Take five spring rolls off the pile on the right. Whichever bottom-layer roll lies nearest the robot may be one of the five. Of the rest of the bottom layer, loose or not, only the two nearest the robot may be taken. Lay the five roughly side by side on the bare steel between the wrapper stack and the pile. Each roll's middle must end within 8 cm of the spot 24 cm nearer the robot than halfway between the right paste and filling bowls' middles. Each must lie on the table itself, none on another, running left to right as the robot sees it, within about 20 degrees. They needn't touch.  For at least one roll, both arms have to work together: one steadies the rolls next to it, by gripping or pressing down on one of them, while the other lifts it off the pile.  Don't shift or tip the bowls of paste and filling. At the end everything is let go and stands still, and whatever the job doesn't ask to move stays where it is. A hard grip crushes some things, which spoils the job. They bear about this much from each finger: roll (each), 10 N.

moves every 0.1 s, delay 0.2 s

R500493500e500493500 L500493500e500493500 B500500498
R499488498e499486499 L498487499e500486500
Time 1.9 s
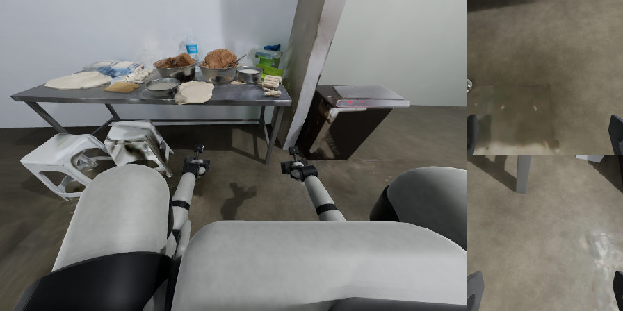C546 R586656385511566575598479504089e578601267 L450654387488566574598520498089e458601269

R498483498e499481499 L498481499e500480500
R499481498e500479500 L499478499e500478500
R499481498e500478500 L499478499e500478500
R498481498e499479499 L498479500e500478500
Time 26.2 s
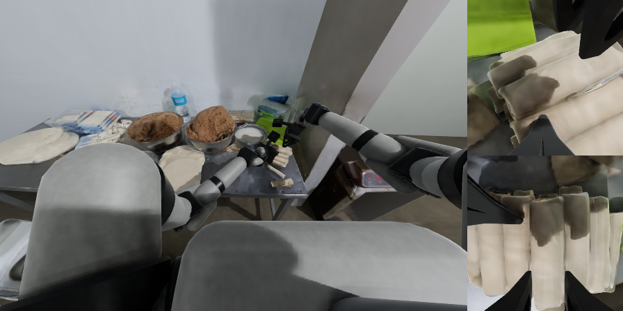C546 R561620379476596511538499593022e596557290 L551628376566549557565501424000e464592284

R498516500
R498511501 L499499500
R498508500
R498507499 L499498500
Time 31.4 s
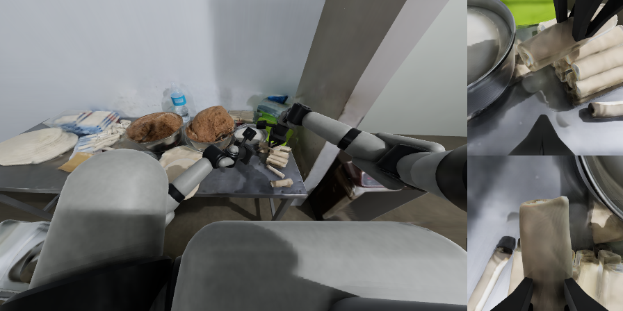C546 R539618374475597505524501597018e590557294 L519615364565549558566500425000e435588269

R441511491502489500500 L442489481499496500500
R445515491501490500500 L442491481499496501500
R450518493502493500500 L443491481499497501500
R455519494502495501500 L445492480498497500500
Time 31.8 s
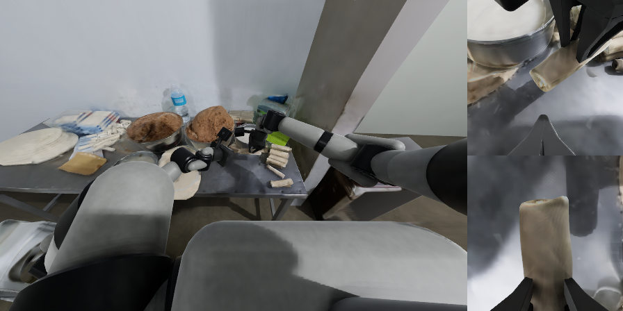C546 R516623368474597500509502600018e579561298 L494611358561550562571500430000e419580257

R466524494 L446494479498497501500
R474527494 L448497477498498501500e489481459
R483525497 L453502475497498500500e504507454
R487522498 L453504475496497498500
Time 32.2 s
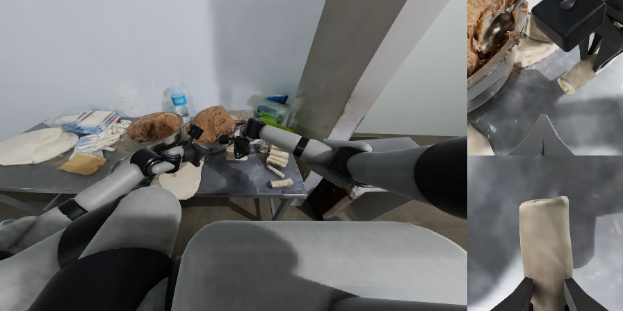C546 R500630365474597500503501600018e568565300 L468605354555551567576502435000e409569243

R493515500 L455504480496496498500
R496511500 L461499485498497498500
R497506502502500500513 L467494490500497500500
R498504502501500500513 L471495492
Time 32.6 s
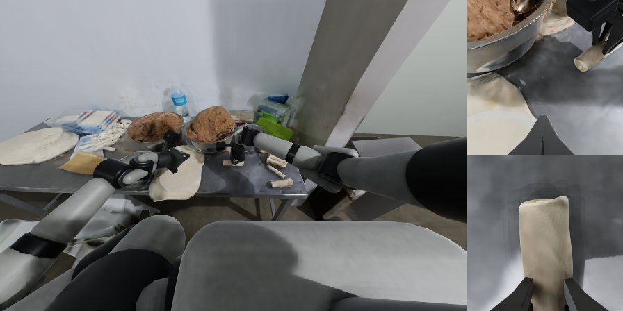C546 R497638364474597499503502600018e564569300 L449605346553552567579499438000e412573228

R498502502501500500508 L479496493e510512490
R499501502 L481495495500498500500e510513493
L492493499
L499492501
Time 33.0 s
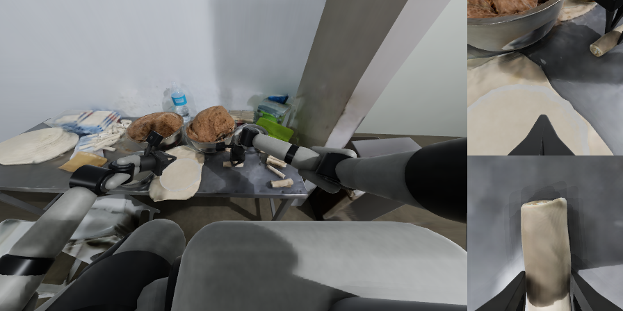C546 R496639364474597499503501600030e564569299 L438605343551553568580498441000e415576223

L500492502
L501493501
L501493501
L501493502
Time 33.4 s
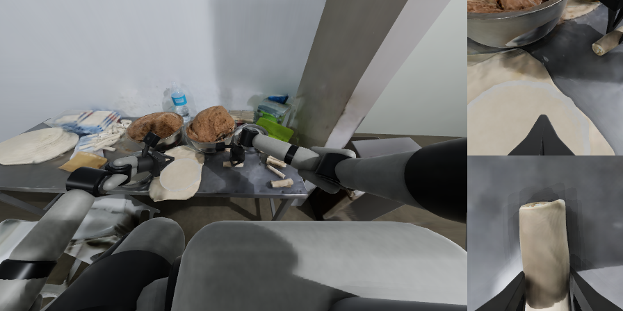C546 R496639364474597500503501600030e563569299 L436605343551553568581497442000e416578222

L501495501
L501497501
L501498500
hold
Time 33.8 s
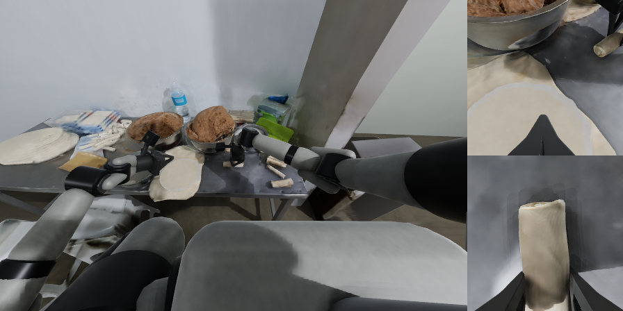C546 R496639365474597500503501600030e564569299 L436604343550553568581498442000e416578222

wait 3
R503488500
R506477501
R521465503500501500500
R535460506500502500500
R553465508499507499500
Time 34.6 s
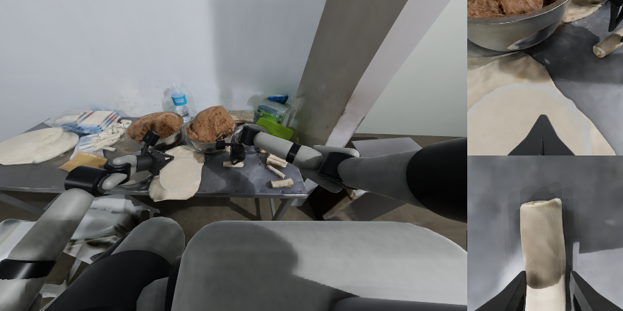C546 R497634365473596501503499600030e566568299 L436603343550553568581499441000e416578222

R563469511499512499500
R567476510499513499500
R567480508499513499500
R565486507499512499496
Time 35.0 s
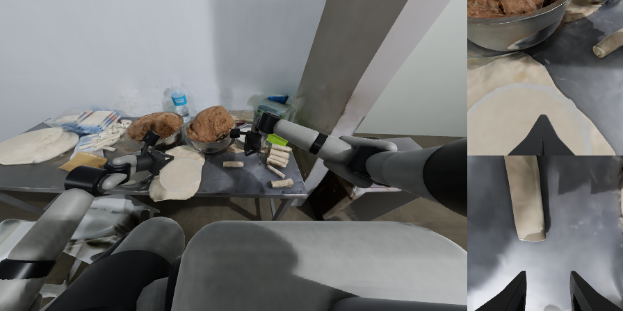C546 R516622368473596505513499599030e580561297 L436603343550553568581499441000e416578222

R561490506499511500500
R552496503498509500500
R545502501498508500500
R536504500498506501500
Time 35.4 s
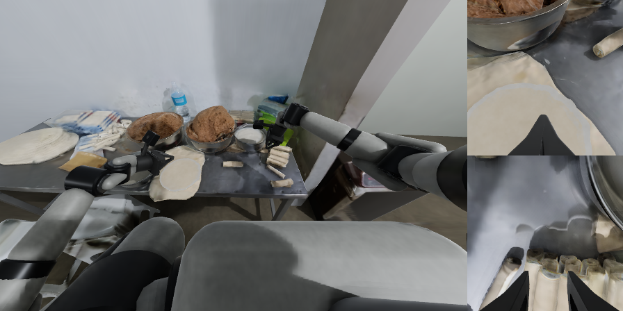C546 R541616373475596510529498596026e592557292 L436603343550553568581499441000e416578222

R530505501499505501500
R522507500499503500500
R515509498
R507504499
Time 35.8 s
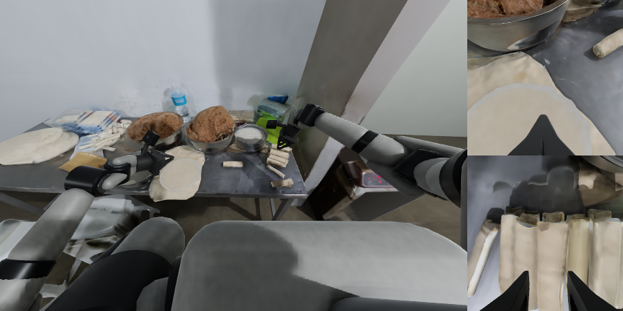C546 R554618373476596510536499593026e597557288 L436603343550553568581499441000e416578222

R504499500
R503497501
R502497501
R502497501
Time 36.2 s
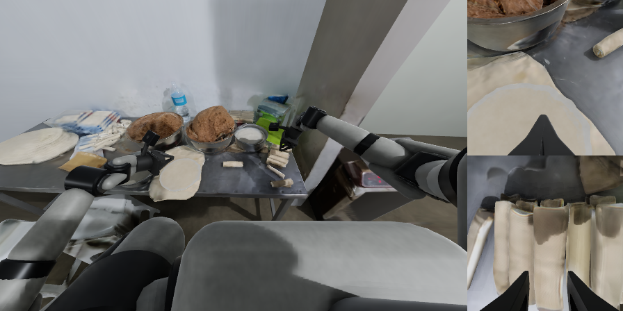C546 R556620373476597510536500593026e598557287 L436603343550553568581499441000e416578222

R502497500
R501497500
R501498500
hold
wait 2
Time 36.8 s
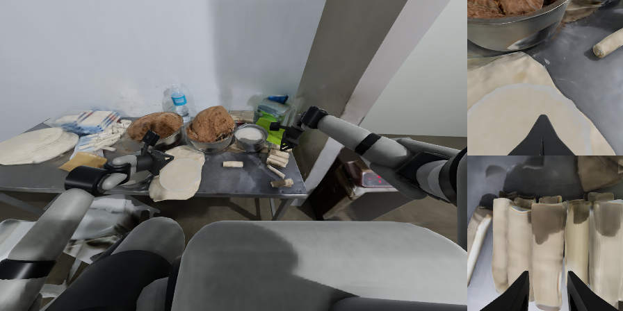C546 R557620373476597510536500593026e598558287 L436603343550553568581499441000e416578222

hold
R499508502
R497517504500501500500
R496522503
R495522500
R497516500
R498513500
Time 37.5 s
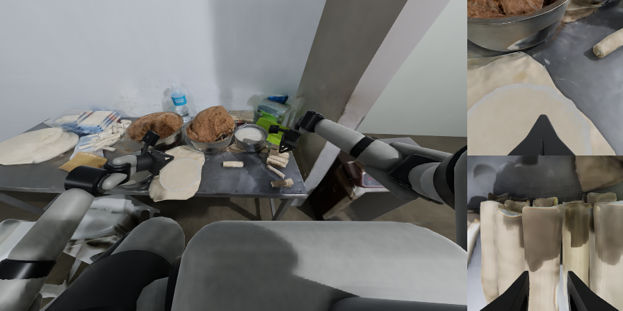C546 R557625374476596510538500593026e596560288 L436603343550553568581499441000e416578222

R498510500
R499508500
R499504500
hold
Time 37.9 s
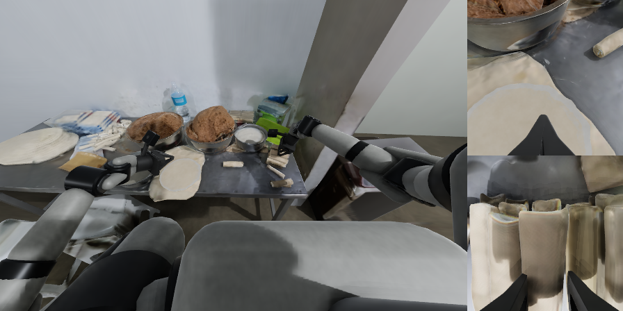C546 R557630374476596510538500593026e595562288 L436603343550553568581499441000e416578222

hold
hold
R498501501500500500492
R498502501500500500492
R499496501
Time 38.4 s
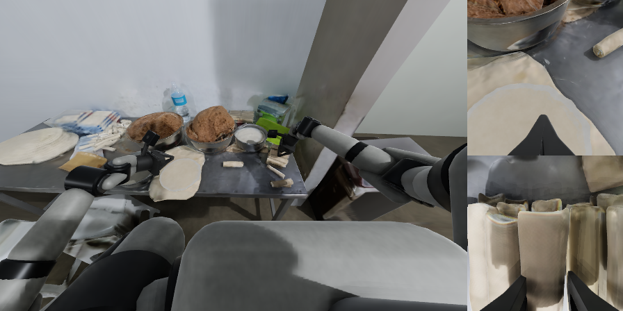C546 R557631374476597510537500593024e595563288 L436603343550553568581499441000e416578222

R499490500
R500481500
R500473500
R500474500
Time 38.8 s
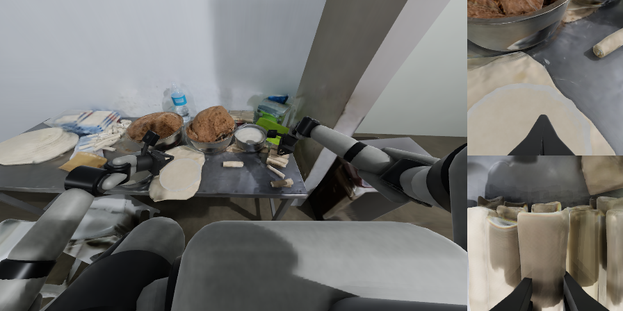C546 R556630374476596510538500593019e595563288 L436603343550553568581499441000e416578222

R500480499
R500491497
R500496497
R499498497
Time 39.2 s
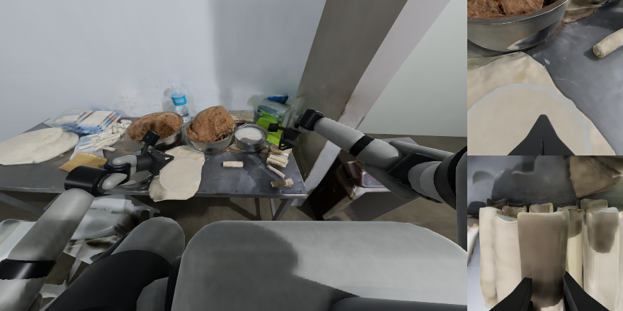C546 R556622375476596512538498593019e596559288 L436603343550553568581499441000e416578222

R499498497
R499498497
R499497498
R499498499
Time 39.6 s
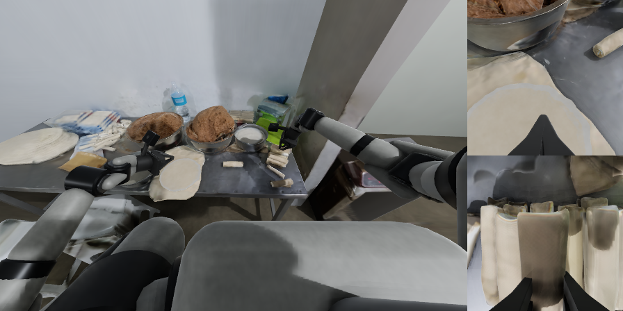C546 R557622375476596511538499593019e596559288 L436603343550553568581499441000e416578222

hold
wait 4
R489498497500497500500
R477495495500495500500
R461494492501493500500
